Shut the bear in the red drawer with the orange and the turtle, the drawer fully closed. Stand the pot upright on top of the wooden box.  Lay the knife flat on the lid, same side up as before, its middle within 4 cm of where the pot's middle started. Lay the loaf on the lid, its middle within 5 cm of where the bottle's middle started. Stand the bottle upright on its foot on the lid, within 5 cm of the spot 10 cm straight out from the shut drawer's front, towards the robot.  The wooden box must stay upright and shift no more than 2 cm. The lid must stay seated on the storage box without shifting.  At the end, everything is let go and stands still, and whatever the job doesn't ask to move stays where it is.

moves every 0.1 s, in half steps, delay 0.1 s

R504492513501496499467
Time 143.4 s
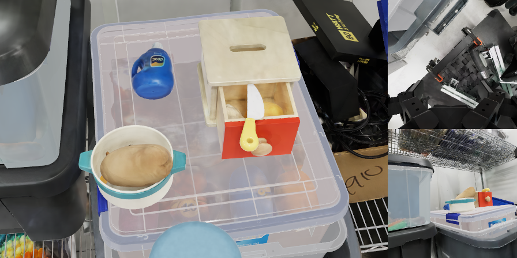C552 R498677293497600497578500437085

R507486524506492497467
R518464558513484493467
R526452581517476492482
R533436608521470487500
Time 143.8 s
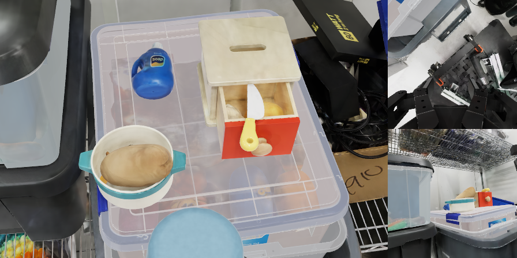C552 R501671302501600504583502444052

R534434615523466489500
R537434623524468488500
R538440625523468489500
R540448629523474489500
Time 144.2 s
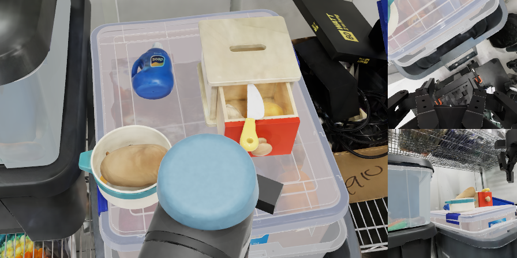C552 R508659323506598520592502462052

R538454631521474490500
R540462635523480492500
R541468636521480493500
R540476629520486495500
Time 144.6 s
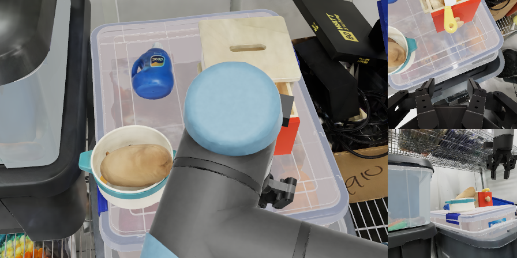C552 R515651348508593535597501476052

R537482621516488496500
R527492588511494497500
R521496561507494499500
R510502524
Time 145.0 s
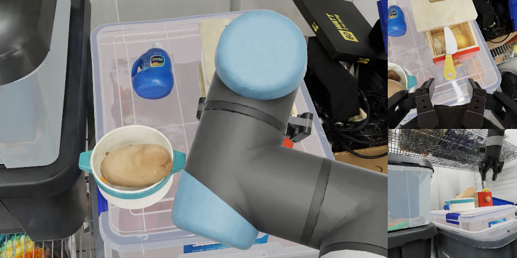C552 R520648365508590543598500481052

R504502510
R500504500
R500504500
R500504500
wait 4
R500518506493500501500
R498534513487500501500
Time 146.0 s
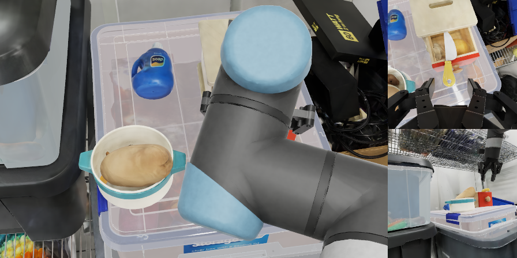C552 R521649366507590543598501482052

R498552521480500503500
R497560525480500503500
R498554521483500503500
R498542516490500501500
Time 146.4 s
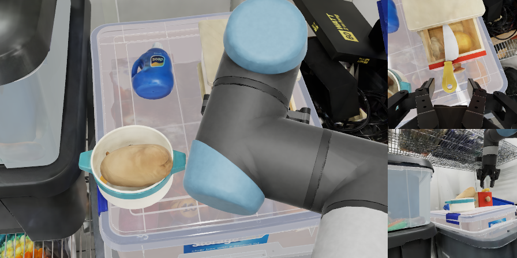C552 R521660370505595531598500482052

R499520507
R499508504
R499498501500500500460
R497498500500500500460
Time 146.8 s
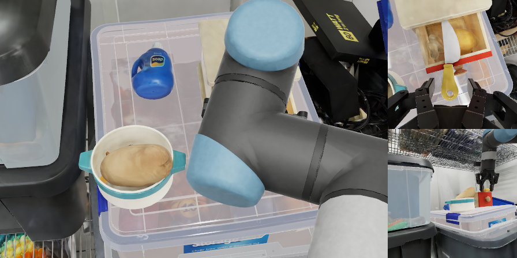C552 R521662371505595530598500482051

R497498500500500500460
R499498501501500499463
R500498500501500499476
R500498500500500500475
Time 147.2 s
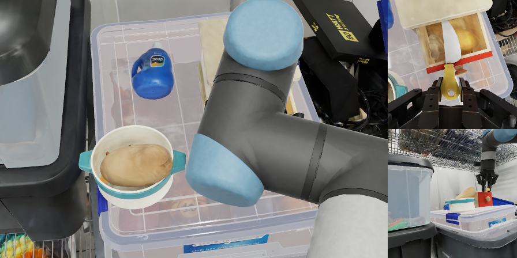C552 R521662371505595530598500482025

R499498499500500500475
hold
hold
hold
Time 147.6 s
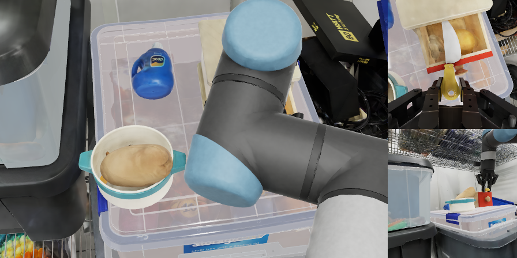C552 R520662371505595530598500482025

hold
R497492483
R495488466
R522484462499494499490
R550484471497490500490
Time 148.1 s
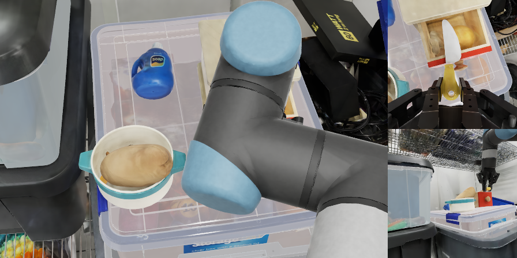C552 R520661368505595530598500482025

R601482485496482501490
R630480493496478501490
R627510498497478500490
R600544497497484500490
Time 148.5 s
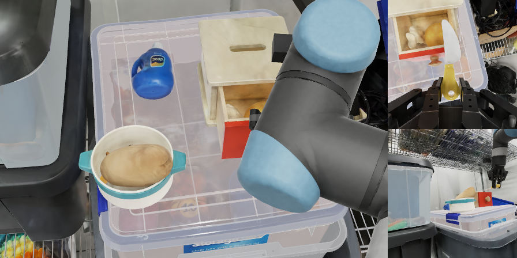C552 R541658365502596528600500495025

R550594496499492501490
R521622496
R500612497
R500584500
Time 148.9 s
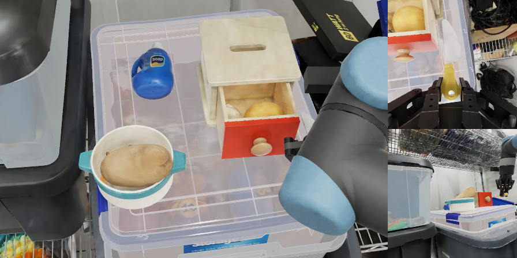C552 R546676364500596528600500499025

R501552501
R500546500
R500526500
R500516500
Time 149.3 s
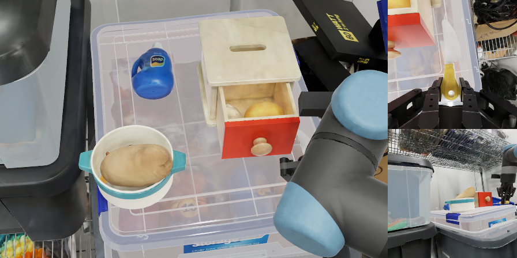C552 R546683364500596528600500499025

R501506501499500501519
R500504500499500501519
R500502500500500500519
R501500499500500500514
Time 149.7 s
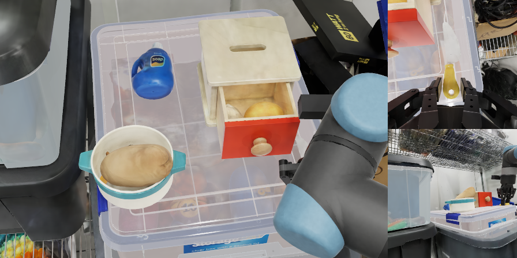C552 R546684364500596527600500499043

hold
hold
hold
hold
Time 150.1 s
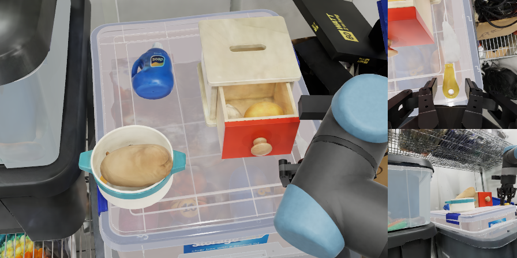C552 R546684364500596527600501499044

R500482497
R500466492499498499500
R497426489493476496540
R494396489486456494540
R470380495482434493540
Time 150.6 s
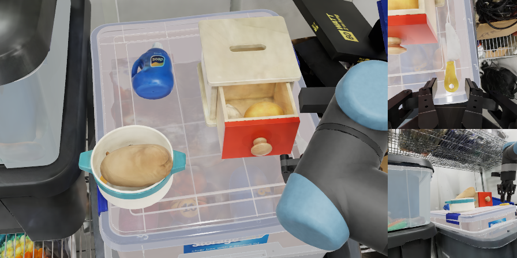C552 R546673362498597523599499511056

R446388497480428491528
R401422502480430488516
R373448504483436489500
R349478508486442489500
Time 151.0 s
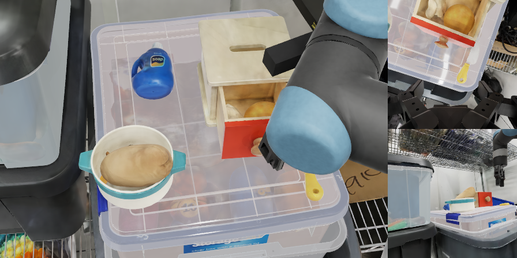C552 R535658362497599511588497547084

R346486508489442491500
R346496508490444493500
R346498508492444497500
R353502507492446497500
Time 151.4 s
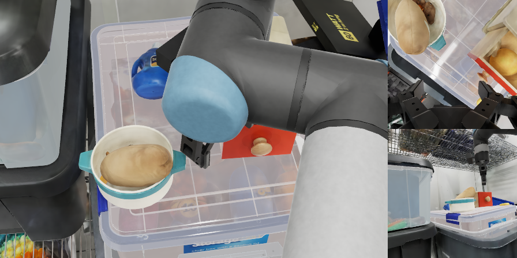C552 R504655364499600503562498578085

R358504507493448499500
R395504505496462499500
R428502503497474500500
R469502503499490499500
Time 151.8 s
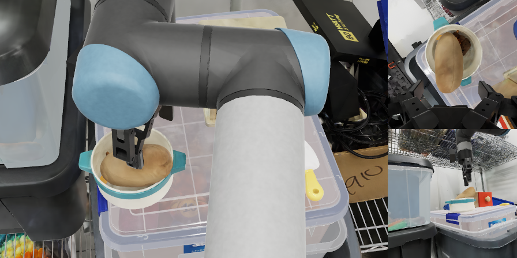C552 R484656364500600500541500591085

R486502503
hold
hold
hold
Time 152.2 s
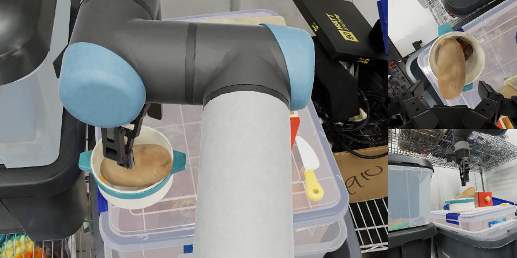C552 R482656365500600500538500592085

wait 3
R499516499
R499530501500502500500
R499554501500504500500
R499564501500506500500
R499562499
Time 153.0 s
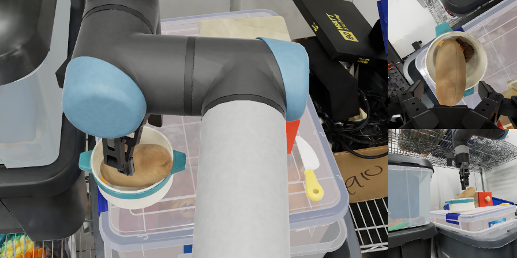C552 R482664365500600499540501592085

R499546499
R500524497
R500510497
R500500497500500500460
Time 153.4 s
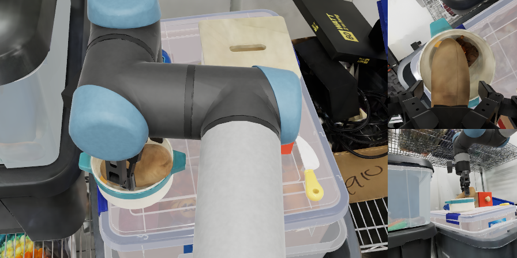C552 R481670365500600499541501591085

R499496499500500500460
R499496499500500500460
R499496499501500501460
R501498499501500501460
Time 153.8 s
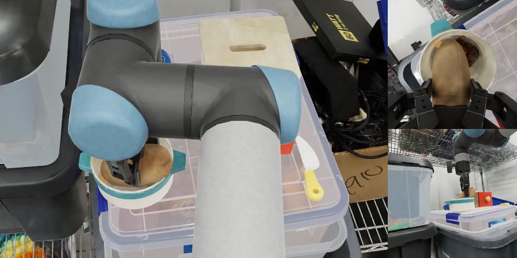C552 R481670365500600499541501591047

R501498499500500500460
R501498499500502500460
R500498500500502500460
hold
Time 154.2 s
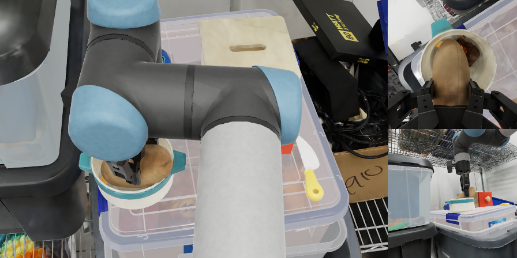C552 R481670365500600499541501591047

hold
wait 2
R500484500
R500464500
R506440509507504504490
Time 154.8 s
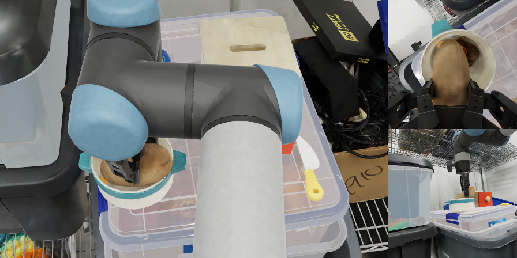C552 R481668365500600499541501591047

R511428514513510507490
R526440536534526517490
R538458550548538523490
R553472568559550532490
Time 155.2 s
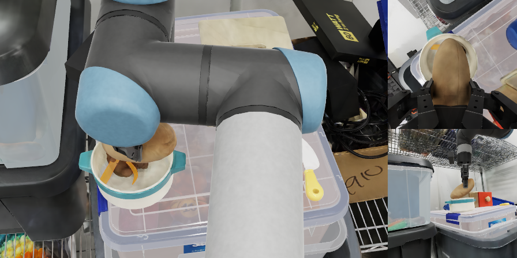C552 R485657370492598517553490584047

R560472576558554533490
R578472591543562533490
R589472603531566531490
R601474614517568531490
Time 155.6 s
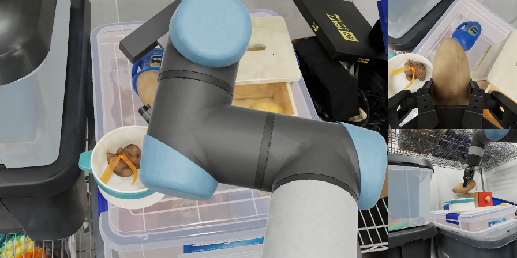C552 R498652386486586549583483554047

R601478617511568531490
R594482607505560528490
R585486598504552524490
R563500570503532514490
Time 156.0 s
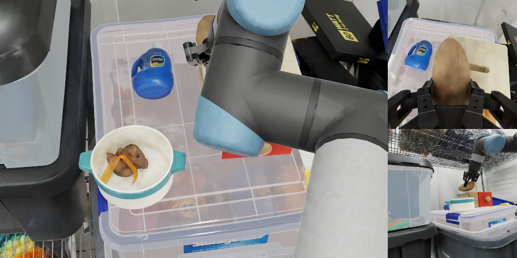C552 R515649406492581558598497518047

R548512554503518509490
R531520531501506501490
R527520530
R517514517
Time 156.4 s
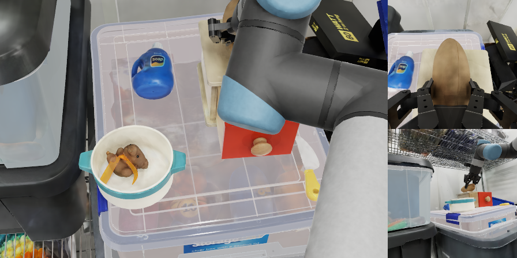C552 R521651413494581559600500510047

R510508510
R504502501500500500528
R501500501500500500528
R501500501500500500528
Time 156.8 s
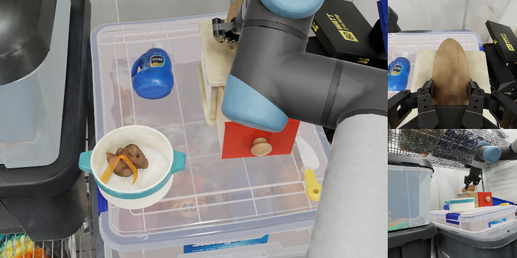C552 R522652414495581559600500510053

R500500500500500500523
R500502500500500500511
hold
hold
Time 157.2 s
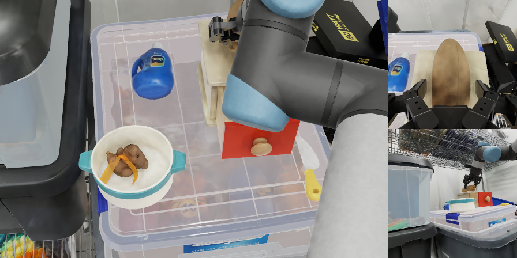C552 R522652414495580559600500509076

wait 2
R502496482
R503492463
R499486422499498501474
R494480397499496499474
R452488391493484496475
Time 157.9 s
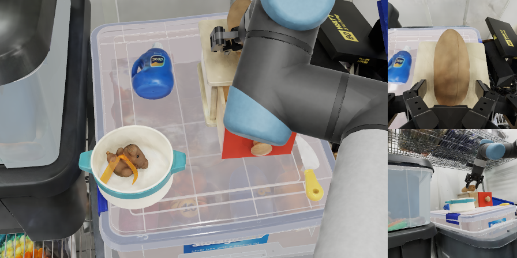C552 R522651403494581558599500510061

R410498406487472490489
R372510415482460487500
R362512414482458487500
R359516414482456487500
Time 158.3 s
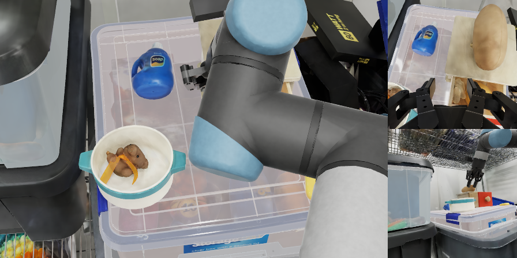C552 R504653387488587548595496531050

R359520414480454486500
R378542421485444484500
R395562427487436484500
R435562451494444489500
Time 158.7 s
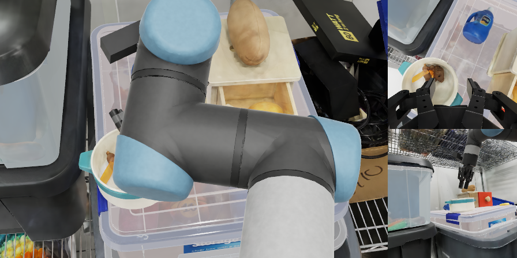C552 R482660373483593533579493561050

R461548468499458493500
R487522487501480499500
R493508493500492500500
R497494497
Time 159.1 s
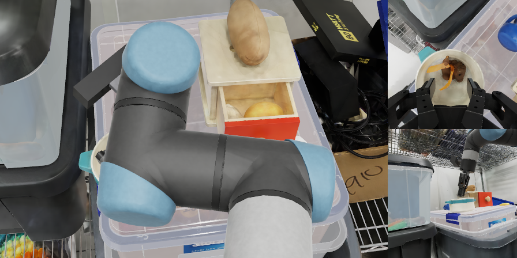C552 R477667369480594529567492574050

R499494499
R499496499
R499496499
R497496500
R497496500
hold
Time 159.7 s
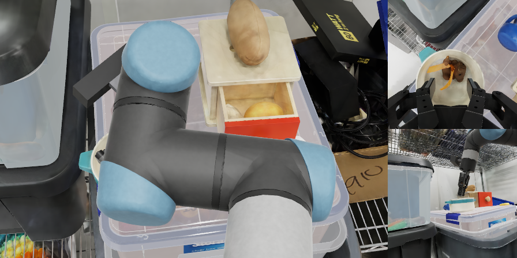C552 R477667369480594529567492574050

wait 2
R499512504500506497500
R497524508499512496500
R494548517500516494500
R491564523499516496500
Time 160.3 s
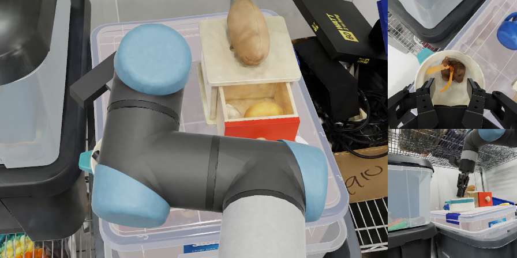C552 R476669371483594530571490570050

R490570521500510497500
R490562518
R494546511
R496536510
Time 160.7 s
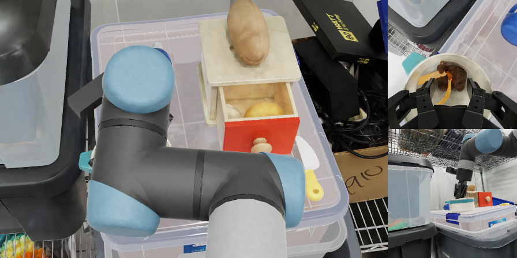C552 R475678374486594531574489567050

R499522504
R499518501
R500512500497500500460
R500512500497500500460
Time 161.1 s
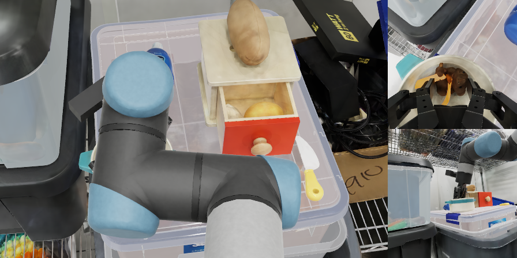C552 R475681375486594531574489567050

R500510500497500500460
R500510500499500501460
R500506500500500500460
R500504500500500500460
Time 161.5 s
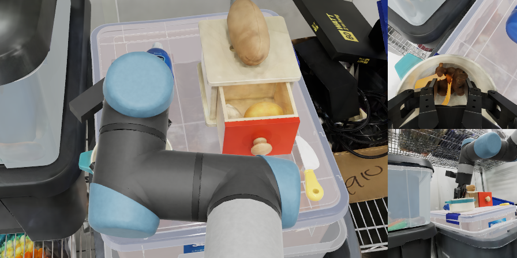C552 R475682375486594531574489567040

R500504500
R501504499
R501504499
R501504499
R501504499
R501504499
R501504499
R501504499
R501504499
R503486494
R504470487
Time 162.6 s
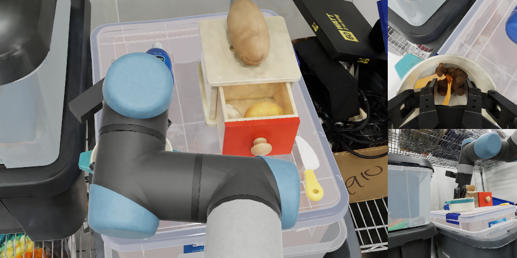C552 R474681375486594531573489567040

R516434479499504501490
R524410476501508501490
R555392496510532510490
R576394518515554516490
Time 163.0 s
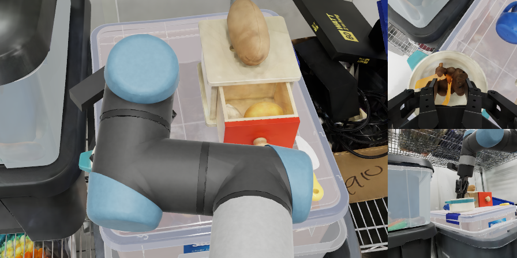C552 R477671371486594531576490564040

R610408538515572521490
R623418545511574520490
R642452551500566517490
R649478555491556514490
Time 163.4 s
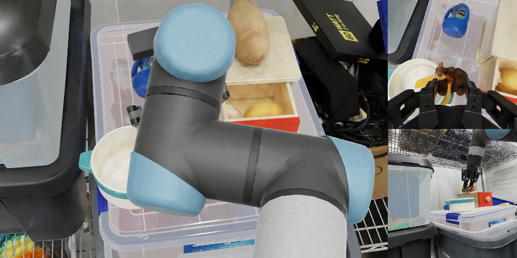C552 R499655379492590543598498522040

R645502551483546511490
R632506547483542511490
R586528531482530507490
R551550520482520504490
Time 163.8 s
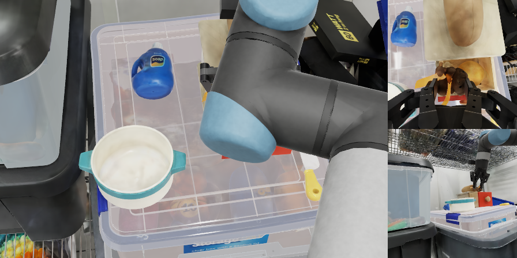C552 R520656387496593536600505498040

R515552507487510501490
R508540506493506501490
R501520501
R501510501
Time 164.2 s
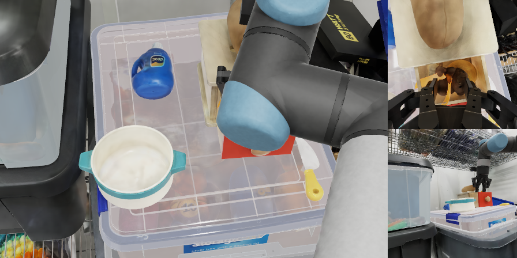C552 R524664388497596529599506491040

R501500499500500500514
R501498499500500500512
R501498499500500500512
R501498499500500500509
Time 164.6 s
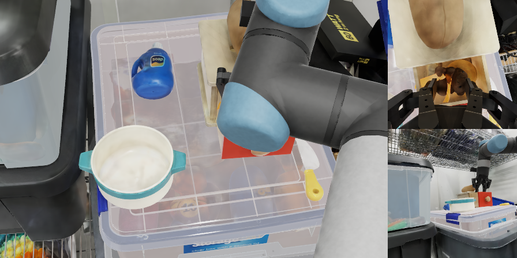C552 R524664388497596529599506491048

hold
hold
hold
R501480496
R501464493
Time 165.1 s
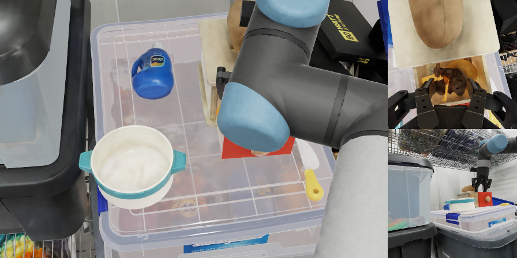C552 R524664388497596529599506491052

R503456475509494497500
R505460456518490496500
R509480424535480493500
R512496407545474492500
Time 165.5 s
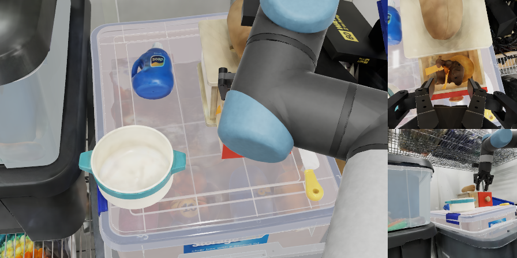C552 R525659383497594535600505496052

R509532427550476493500
R503552463547484496500
R500558497537494500500
R499548504525498500500
